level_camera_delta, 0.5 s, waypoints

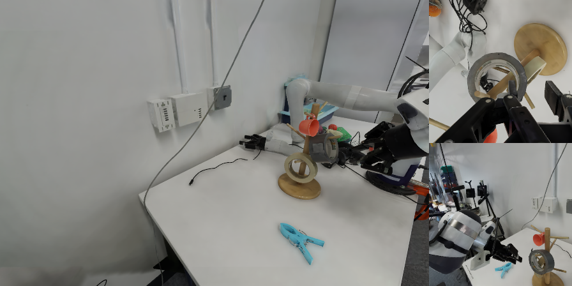R 391 275 425, -9 69 72, -40 63 -66, 37. Camera 513, -2 45 89, 100 5 0

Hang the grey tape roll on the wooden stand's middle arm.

R498501501500500500499
